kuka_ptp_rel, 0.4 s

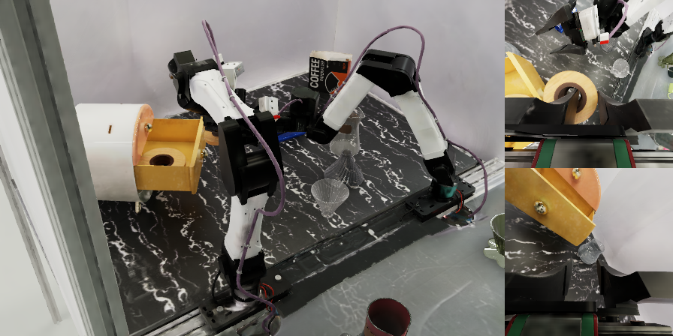R joints 37 123 60 67 -27 -37, 417 77 140, 44 89 5, 68 -37 63, 50. L joints -8 80 79 -64 47 37, 265 158 247, 20 -76 -61, -87 -43 26, 36. Camera -616 690 938, 66 -43 -62, -54 -84 0

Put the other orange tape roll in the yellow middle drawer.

R: GRIP(49.6)
L: PTP_REL {A1 5.37, A2 3.70, A3 4.11, A4 1.23, A5 0.27, A6 -7.09}
L: GRIP(0.0)
